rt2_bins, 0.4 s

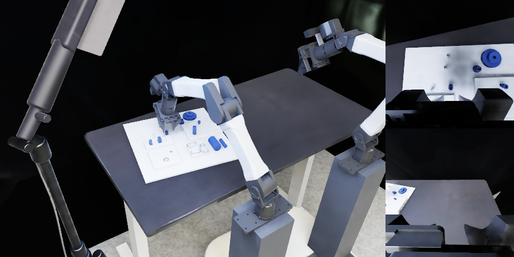R 339 -251 235, 77 0 -64, 1 -100 0, 74. L 515 315 47, 46 -10 -88, -20 -98 0, 38. Camera -520 848 886, 69 -43 -58, -53 -85 0

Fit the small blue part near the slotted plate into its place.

0 128 128 128 128 128 128 0 128 129 128 128 128 127 125
